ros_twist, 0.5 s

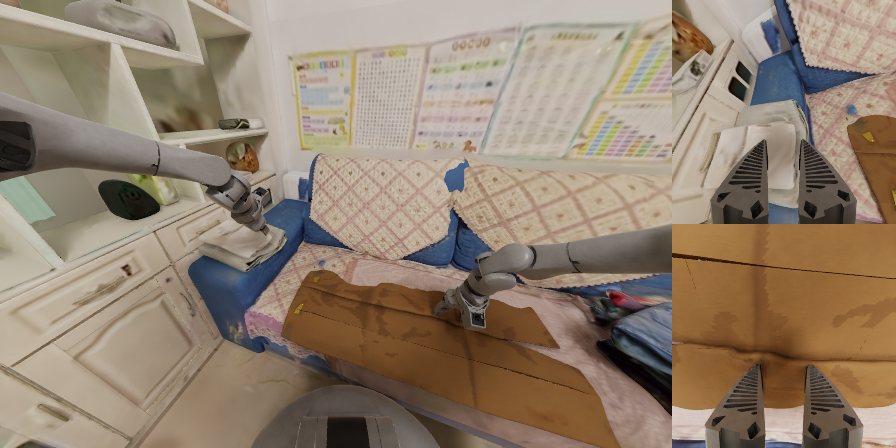R 502 -410 28, 29 -6 -96, 23 97 0, 79. L 704 337 299, 65 17 -74, -27 -86 -43, 59. Base. Camera 39 24 705, 87 0 -50, 0 -100 0

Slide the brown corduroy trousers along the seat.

right_twist: {linear: {x: 0.027, y: -0.009, z: -0.001}, angular: {x: -0.02, y: 0.00, z: 0.02}}
right_gripper: {position: 0.080}
left_twist: {linear: {x: 0.000, y: 0.000, z: 0.000}, angular: {x: 0.00, y: 0.00, z: 0.00}}
left_gripper: {position: 0.060}
cmd_vel: {linear: {x: 0.000, y: 0.000}, angular: {z: 0.000}}
